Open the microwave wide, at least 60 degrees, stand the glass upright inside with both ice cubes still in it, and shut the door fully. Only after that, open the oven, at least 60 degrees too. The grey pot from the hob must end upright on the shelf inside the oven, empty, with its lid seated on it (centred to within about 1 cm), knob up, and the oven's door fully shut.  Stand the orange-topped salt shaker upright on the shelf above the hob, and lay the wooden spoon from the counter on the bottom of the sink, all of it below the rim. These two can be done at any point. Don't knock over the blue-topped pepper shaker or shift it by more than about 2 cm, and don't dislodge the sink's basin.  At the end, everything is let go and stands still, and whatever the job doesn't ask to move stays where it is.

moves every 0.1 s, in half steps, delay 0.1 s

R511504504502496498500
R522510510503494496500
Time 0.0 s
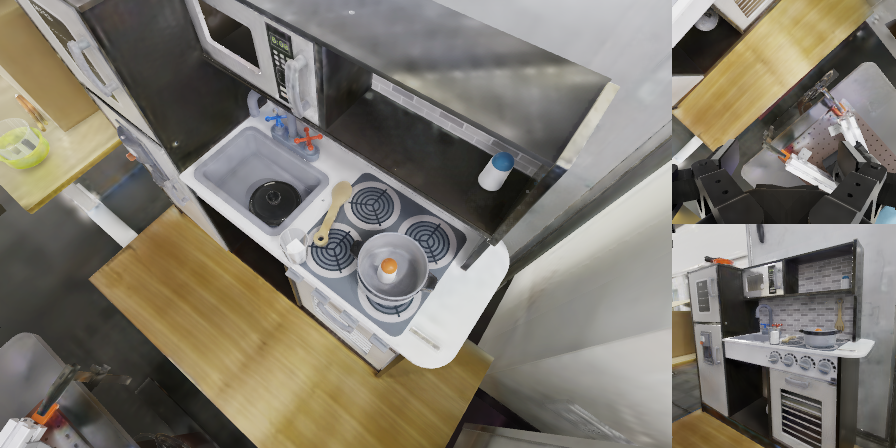C562 R421591256499600500517500401085

R554526525508484491495
R582540538510474488495
R618558553516464483491
R646572565520454479491
R665582574523448476489
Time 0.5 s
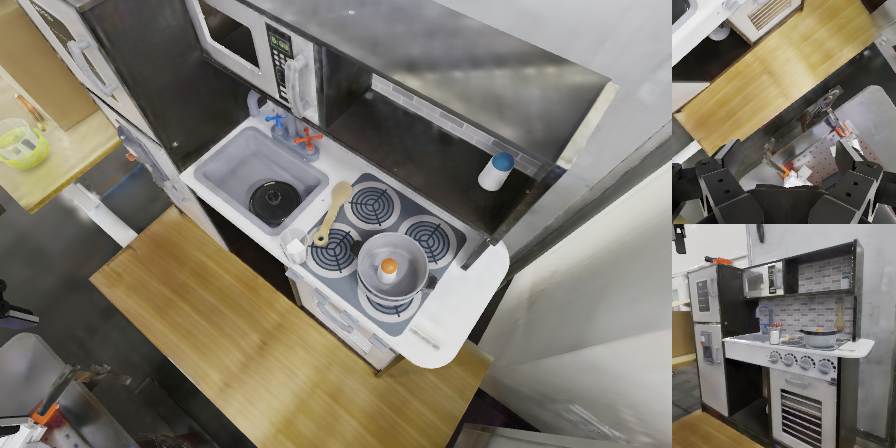C562 R431594261505600505527503404081

R676588579525444474491
R682590582526442472489
R684592582526442472490
R686592582526442472489
R686592582526442472490
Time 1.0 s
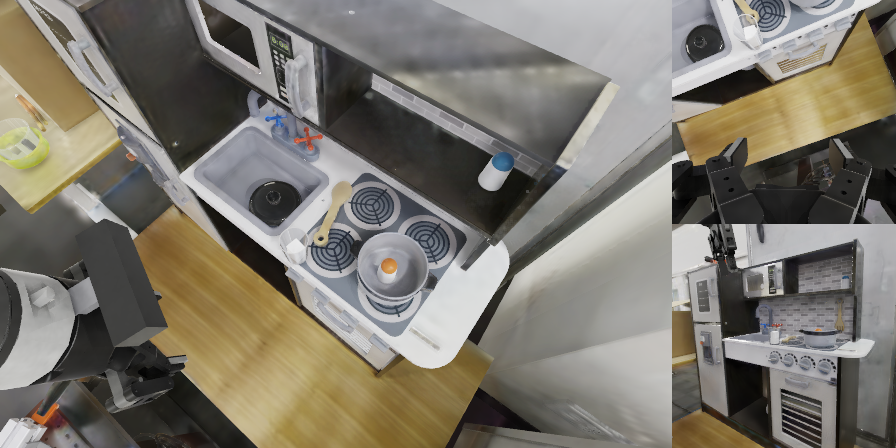C562 R457606273515597521554510416069

R686592582526442472488
R684592582526442472490
R686592582528442471489
R686590582528442471490
R686590582528442471489
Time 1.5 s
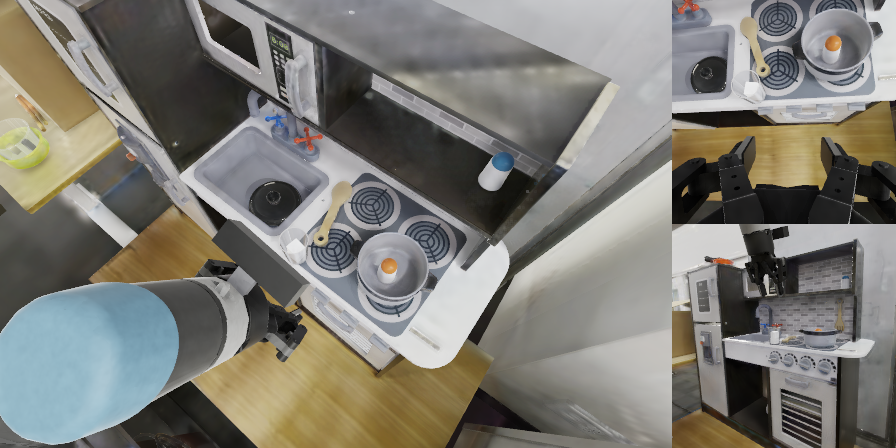C562 R486619286520590539578510438057

R686590582526442470491
R672584578526446472490
R659578571523450474492
R626564557518460481494
R598550543515468485500
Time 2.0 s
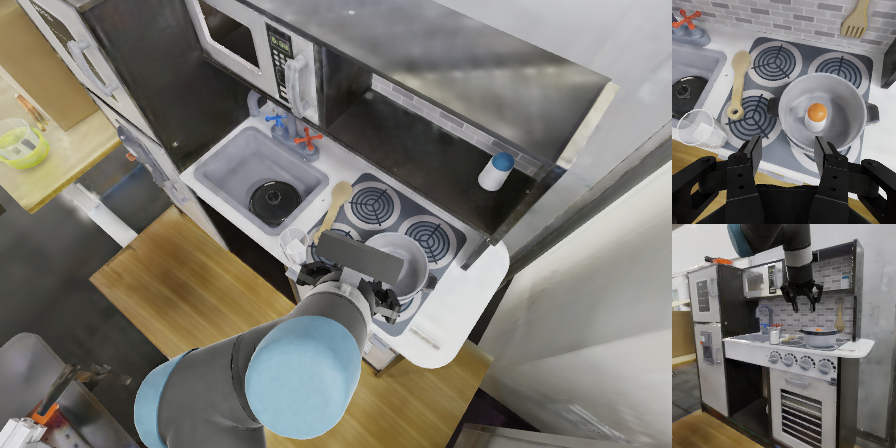C562 R512631298519581556593504464045

R562534526510480492500
R538522515505488495500
R519514508502494498500
R509510504
R504506501
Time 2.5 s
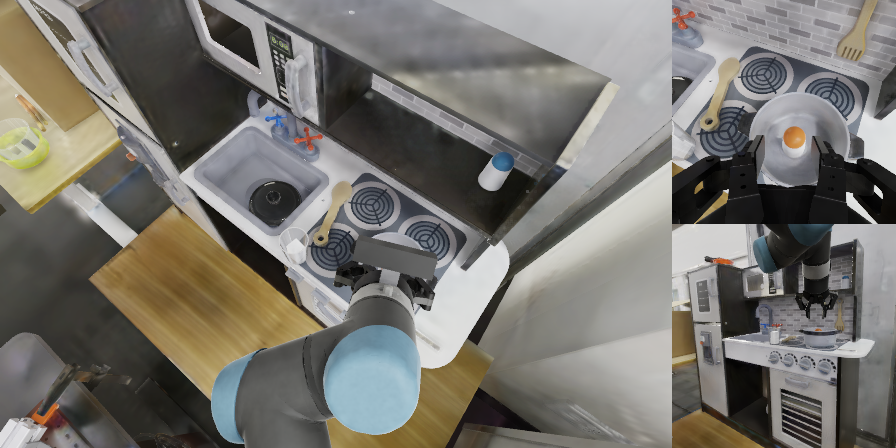C562 R522636302517577562597500474042

R502506500
R500504500
hold
hold
hold
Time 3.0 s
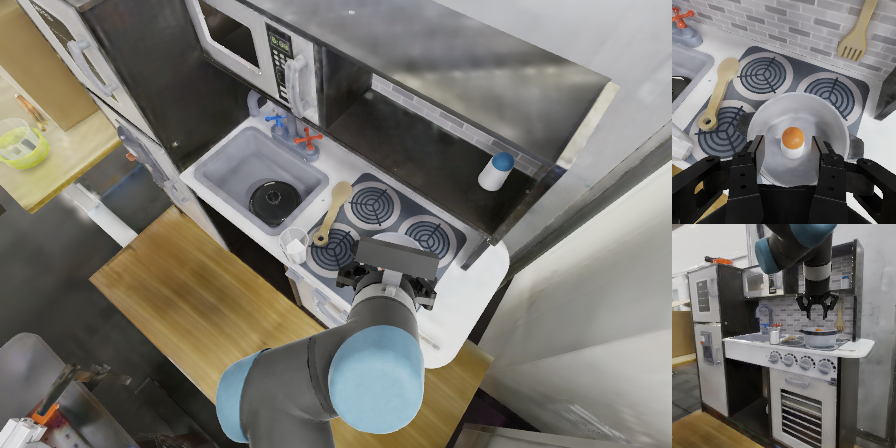C562 R522636302516577562597500474042

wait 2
R502506502500506500500
R503514507500514500500
R507532516500534500500
R510550524500550500500
R513564529500562500500
R512570533500568500500
R512568531500558500500
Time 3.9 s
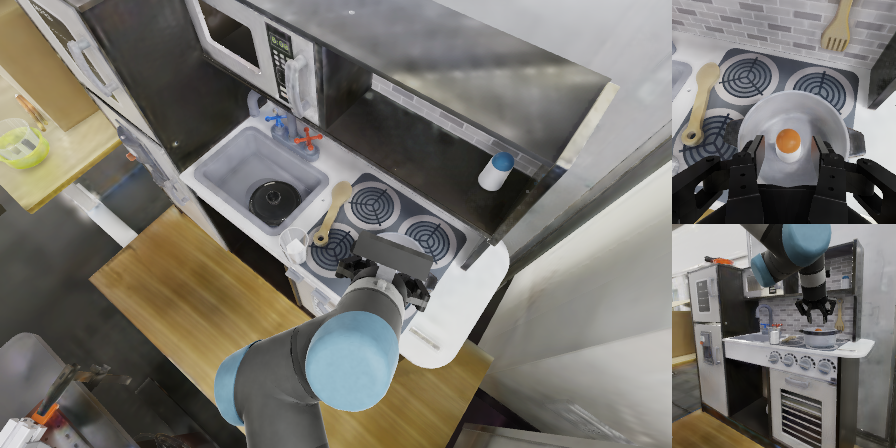C562 R524641305527577558590500457042

R511562527500546500500
R510552522500530500500
R509542518500518500500
R506530513500510500500
R504520509
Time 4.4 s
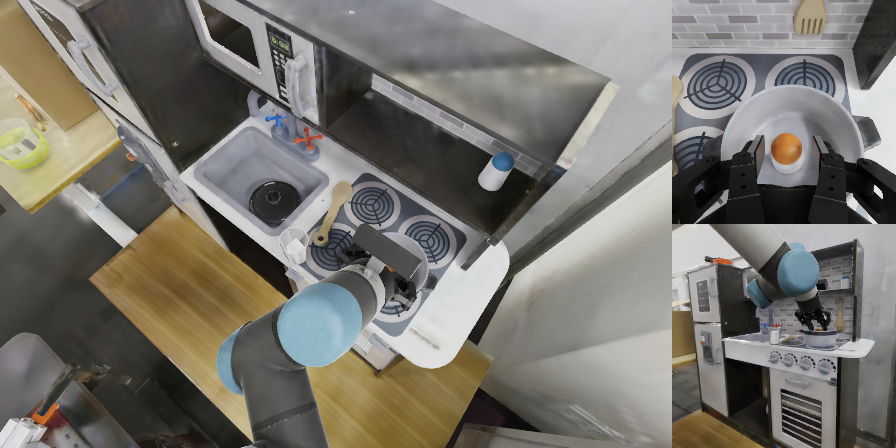C562 R526650308539577551579501439042

R503510505498502498460
R502504502498502498460
R500502502498502498460
hold
R500500502498500500470
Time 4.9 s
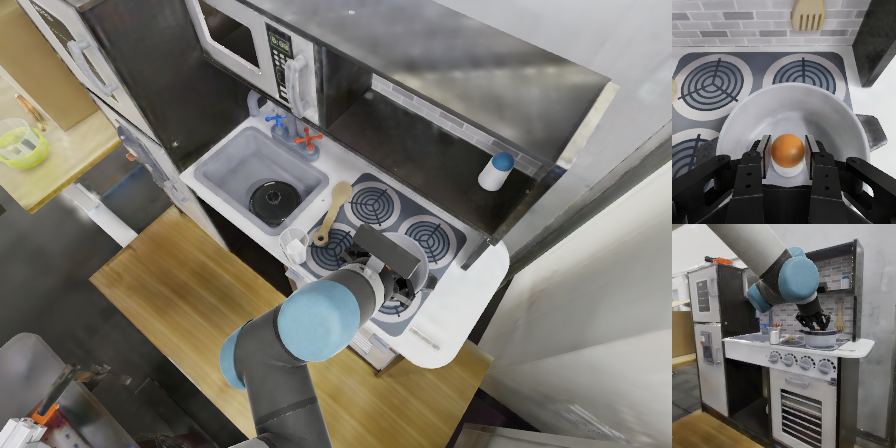C562 R526651309540576550578500437029

R498502500500500500472
R498490500500500500472
R498478500500500500472
R498450498
R496424497
R494394491
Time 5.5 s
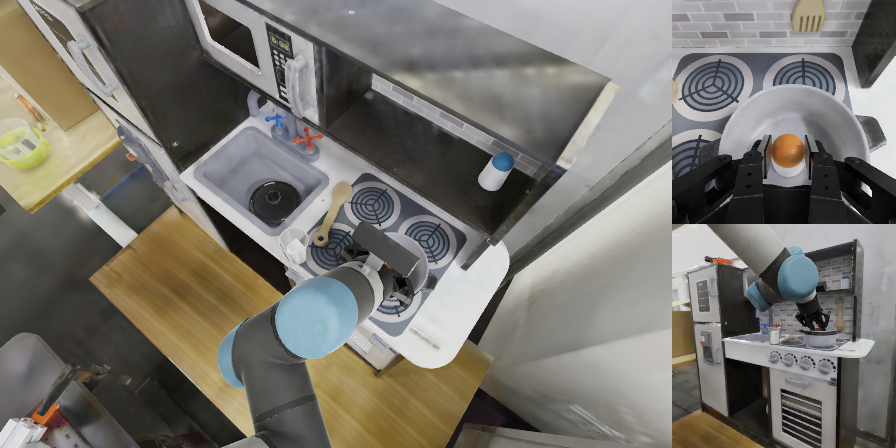C562 R526650309540577550578500437028

R490374486
R491382484
R491398484
R494426489
R497450493
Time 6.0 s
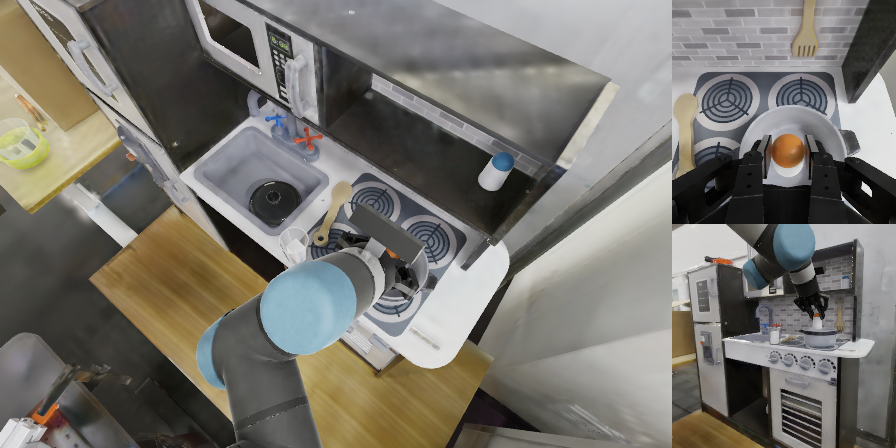C562 R525636308540577549578500437028

R499466496
R501476496
R501482496
R503484496
R502486498
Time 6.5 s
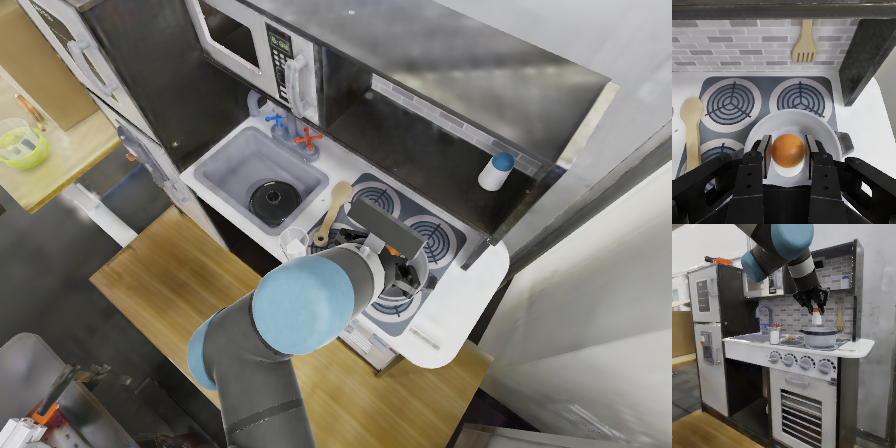C562 R524632307540577549578500437028

R502490500
R500494500
hold
hold
hold
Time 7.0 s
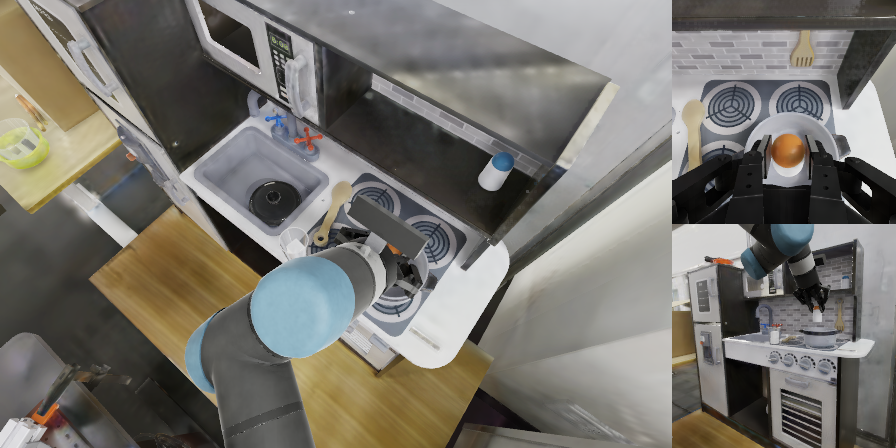C562 R524630307541576550578500437028

R500504500
R500504500
R500504500
R500504500
R500504500
hold
R497494506
R494484509
R486454522502500498490
R477424534
R466382550507500495490
R458352561507500493490
R454336569509500494490
